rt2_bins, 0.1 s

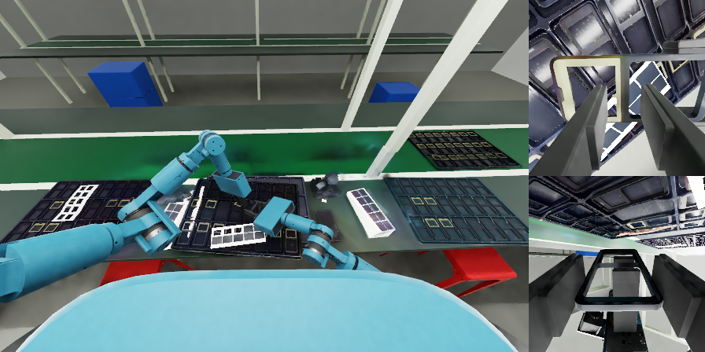R 452 45 139, 53 76 -38, -82 58 1, 48. L 474 88 141, -21 -30 -93, -54 -76 37, 23. Base. Head 0 48. Camera 63 2 770, 66 -1 -75, -1 -100 0

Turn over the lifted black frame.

0 128 128 128 128 128 128 107 128 129 130 128 128 128 172 128 128 128 128 128
